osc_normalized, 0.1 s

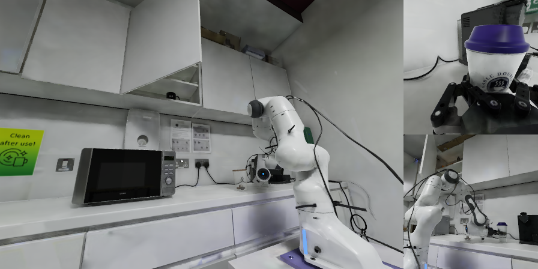R 563 -350 74, 70 -70 -10, -71 -71 1, 77. Camera -367 600 134, 89 -38 25, -39 -92 -3

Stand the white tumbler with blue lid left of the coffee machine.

[0.001, -0.002, 0.003, 0.000, 0.000, 0.000, 0.16]
